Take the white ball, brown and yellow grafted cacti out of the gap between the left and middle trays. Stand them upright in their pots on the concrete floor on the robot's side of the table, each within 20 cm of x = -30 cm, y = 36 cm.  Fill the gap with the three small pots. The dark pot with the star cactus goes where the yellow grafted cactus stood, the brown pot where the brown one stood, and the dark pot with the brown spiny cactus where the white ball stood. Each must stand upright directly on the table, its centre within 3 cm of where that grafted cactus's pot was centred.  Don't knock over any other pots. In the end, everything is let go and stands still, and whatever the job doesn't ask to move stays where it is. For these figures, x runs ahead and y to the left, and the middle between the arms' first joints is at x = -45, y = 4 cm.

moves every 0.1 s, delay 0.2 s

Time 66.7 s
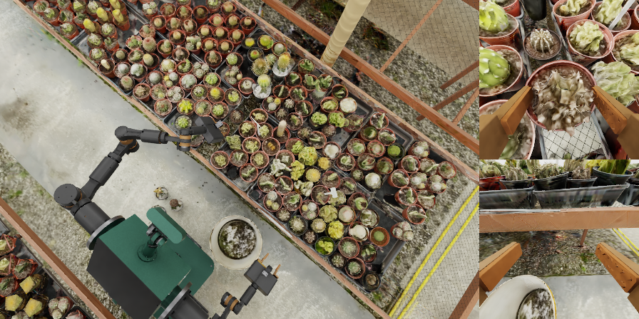C576 R549874210562537569574502432072e453859103 L484856379553578533553500415057e370815356

L500515500
L500509500500500500514
L499504500500500500510
L500501500500500500508
hold
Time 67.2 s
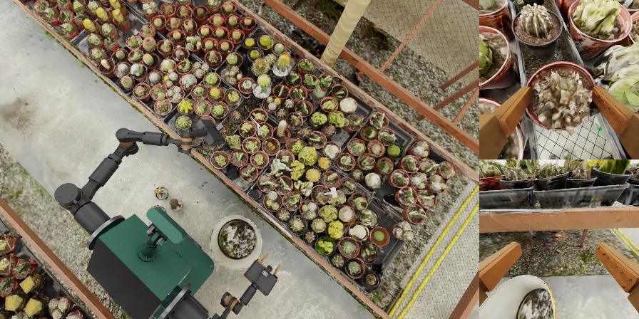C576 R549874210562537569574502432072e453859103 L484861379553578533553500415064e369818355

hold
hold
L497488499
L495477497
L487464501500500500505
L479457505500500500505
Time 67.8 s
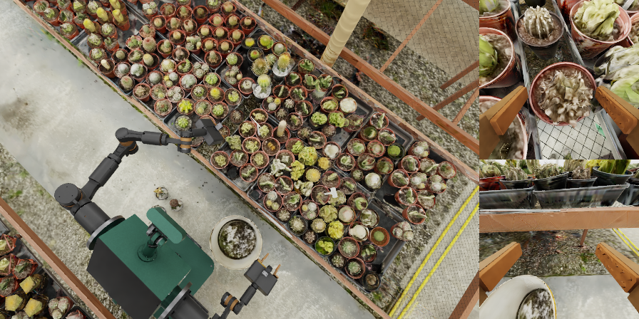C576 R549874210562537569574502432072e453859103 L483857379553578534553500415068e367816357

L468462515
L460471522
L455477527e457485515
L454479528e456484513
L456480527
